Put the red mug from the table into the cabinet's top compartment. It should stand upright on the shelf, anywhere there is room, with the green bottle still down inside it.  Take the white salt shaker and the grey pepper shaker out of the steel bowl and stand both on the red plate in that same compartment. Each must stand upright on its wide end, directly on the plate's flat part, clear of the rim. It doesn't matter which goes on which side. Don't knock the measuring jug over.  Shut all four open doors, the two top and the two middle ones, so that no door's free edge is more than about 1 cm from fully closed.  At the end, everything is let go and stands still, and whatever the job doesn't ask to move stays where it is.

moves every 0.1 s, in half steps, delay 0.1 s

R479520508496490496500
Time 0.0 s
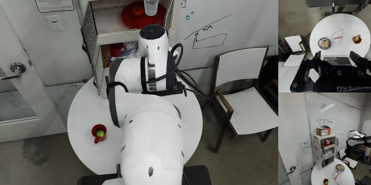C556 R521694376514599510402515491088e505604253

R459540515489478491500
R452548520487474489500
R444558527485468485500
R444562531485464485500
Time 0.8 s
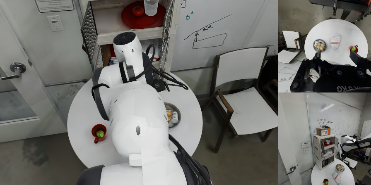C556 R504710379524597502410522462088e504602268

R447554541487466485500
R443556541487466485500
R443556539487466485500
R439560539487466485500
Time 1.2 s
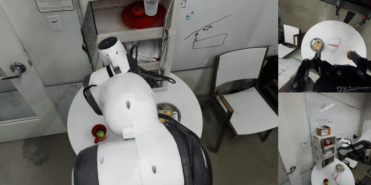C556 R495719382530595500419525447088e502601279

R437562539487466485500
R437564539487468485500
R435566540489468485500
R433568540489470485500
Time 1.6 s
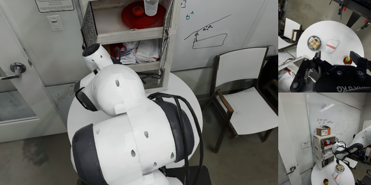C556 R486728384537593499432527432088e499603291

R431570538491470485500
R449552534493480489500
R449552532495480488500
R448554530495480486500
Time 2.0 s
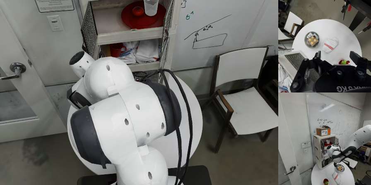C556 R479737386542591499442526423088e496605301

R440562529495476484500
R450550524495482486500
R448554524495482486500
R450556524495480484500
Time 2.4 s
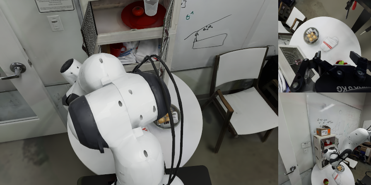C556 R471745387546589502453526415088e491610311

R444562525494476480500
R456548522497484484500
R452554520497482484500
R450558520496480482500
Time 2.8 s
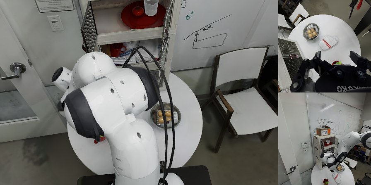C556 R464754388551586504466525410088e486615319

R446566521496476480500
R455552518497484484500
R453556516497482484500
R451560518499480484500
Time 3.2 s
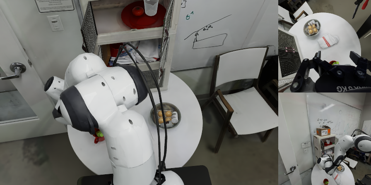C556 R457763388556582508478524405088e480622326

R445566519498474482500
R455552518499482484500
R455556516499480484500
R453560518498478482500
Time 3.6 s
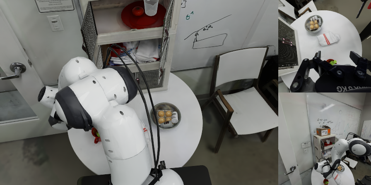C556 R450772387560579513491522403088e473630331

R451568518498474480500
R447578515496470480500
R447584513496468478500
R451580516496468478500
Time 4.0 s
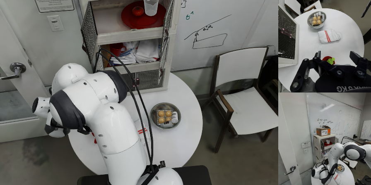C556 R443783386563575519507520402088e466640334

R455582518496468478500
R455582518496466476500
R459576517498468478500
R459578515498466478500
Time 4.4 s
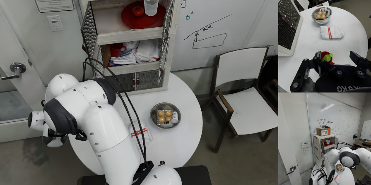C556 R436797384566569529526515405088e456653335

R461580515498464478500
R465572515498468478500
R465576515498466478500
R463574515498466478500
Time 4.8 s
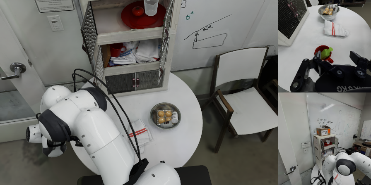C556 R432809382566565538543509410088e449665334

R465570515500468480500
R473550516503476484500
R475540518503480486500
R476532520503482488500
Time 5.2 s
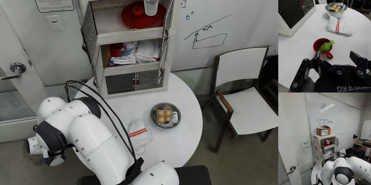C556 R429817381566561544552505415088e445674331

R478528522501482488500
R480526520501484488500
R484522519503486490500
R484518519503488492500
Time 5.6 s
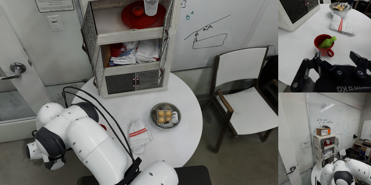C556 R427822380565560548558502419088e443679330

R484516519503488492500
R485514517503488492500
R485514517503490492500
R487510517503492492500
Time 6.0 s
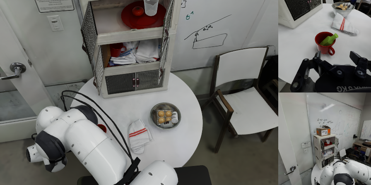C556 R426824380564559550561500421088e442682329

R488504519503492494500
R490500519506494496500
R492496519506496496500
R494496519506496496500
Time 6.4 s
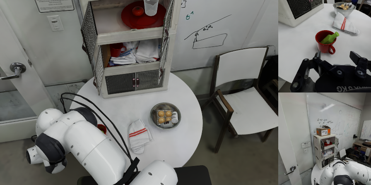C556 R425825380564558551563499422088e441685328

R494496519506496496500
R493498515
R495500508
R496500504
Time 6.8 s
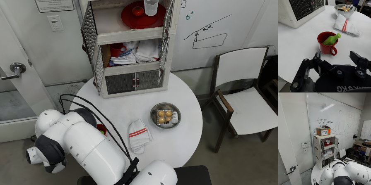C556 R425825382564556553564500423088e440685327

hold
hold
hold
hold
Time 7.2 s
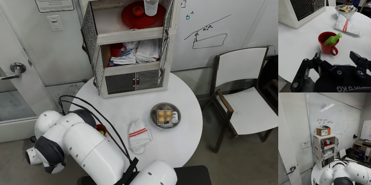C556 R425825383564555553564500423088e440687327

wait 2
R513522513
R524542528
R531560538
R531570538
R525568534496500504500
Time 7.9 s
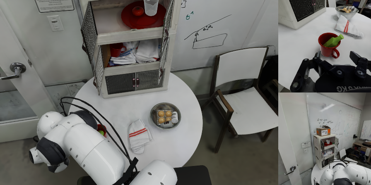C556 R429831387565553554564500423088e441692327

R515560531497500506500
R506550528497502506500
R502540524497502506500
R498534518497502506500
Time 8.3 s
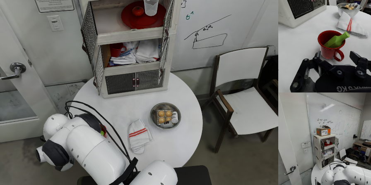C556 R432836391565553554564500423088e443698328

R493526517497500506500
R489522517496500504500
R485518517496500504500
R483516517496502504500
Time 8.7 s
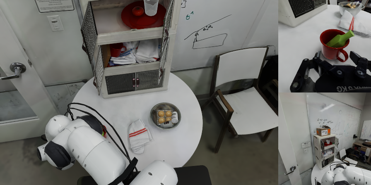C556 R431837393565554554565500424088e444700328

R487514515496502504500
R493512509496504504460
R498512502496504504460
R502512500496504504460
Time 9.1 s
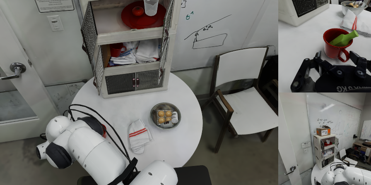C556 R429838395564554555565500424074e444702328

R504512498496504504460
R504510498496504504460
R502510498496504504460
R500510496496504504460
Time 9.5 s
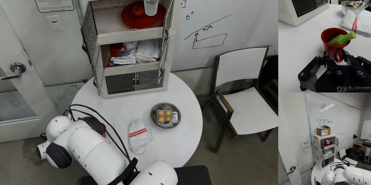C556 R430838395564554555565500424034e444702328

R498508496496502502467
R498504494496502502477
R498502494498502500487
R498502494498500500488
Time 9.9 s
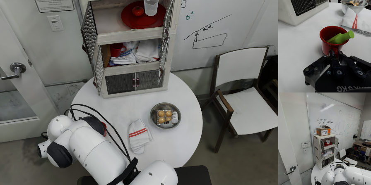C556 R429839395564556553564500423013e445702328

R499502494498500500488
R500502496
R500502496
R500502496
R500502496
R500502496
R502502496
R502502496
R502502496
R502502496
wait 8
R508452497
R512404497500502500490
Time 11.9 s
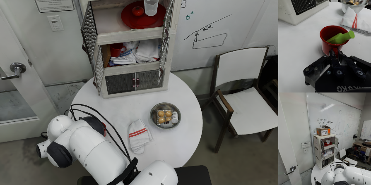C556 R429839394564556552564499423013e445698329

R537364491502508500490
R560330495504512500490
R556352501506510499490
R582354493506514499490
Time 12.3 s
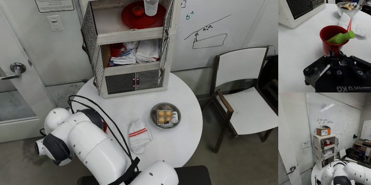C556 R434824392566557548560497420013e445685332

R601358485508518499490
R585388487508514499490
R592378492508512501490
R598364498508512501490
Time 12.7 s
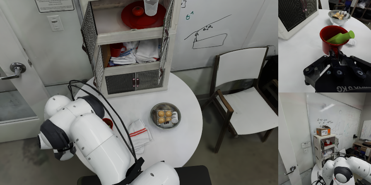C556 R446813390570557543554496416013e449669335

R578384501510510501490
R585368513510506501490
R590356523510504501490
R574378522510502499490
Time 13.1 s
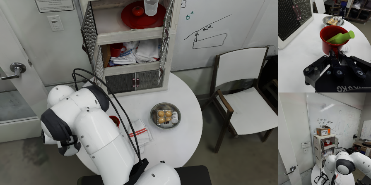C556 R456800390572558539550496414013e455656335

R575364538510496499490
R578354550510490499490
R562378545508490499490
R567368553506488499490
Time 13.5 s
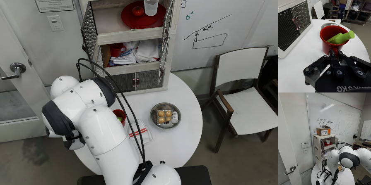C556 R464786394571558541551498414013e462643333

R569356560506484499490
R557380551506486498490
R563368555506484498490
R567358559506482498490
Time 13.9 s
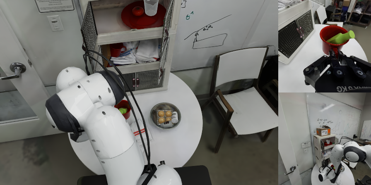C556 R471775400569558544555498416013e468633330

R574342568506480498490
R561370553506484499490
R563364553506484499490
R559356555506480499490
